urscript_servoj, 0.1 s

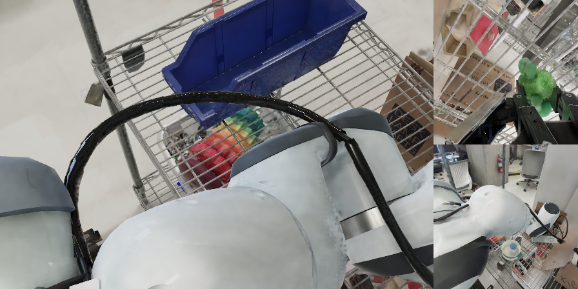R joints -19 63 17 -73 -4 149 -54, 800 -68 67, 28 17 -95, -67 74 -6, 32. Camera 388 -187 825, 25 43 -87, 87 -49 0
servoj([-0.3393, 1.1011, 0.2899, -1.2792, -0.0652, 2.5939, -0.9365])
rq_move(162)

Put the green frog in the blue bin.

servoj([-0.3315, 0.8616, 0.3153, -1.4789, -0.1216, 2.5691, -0.9906])
rq_move(255)
